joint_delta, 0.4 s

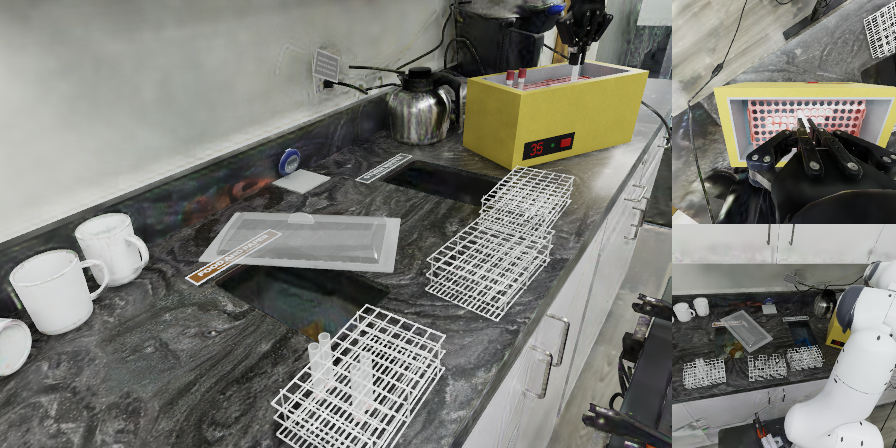R joints -19 20 -22 -95 9 114 -22, 520 -396 204, -1 0 -100, 37 93 0, 12. Camera 105 671 414, 66 -57 -49, -68 -73 -7

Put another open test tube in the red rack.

R500505500489503516498488
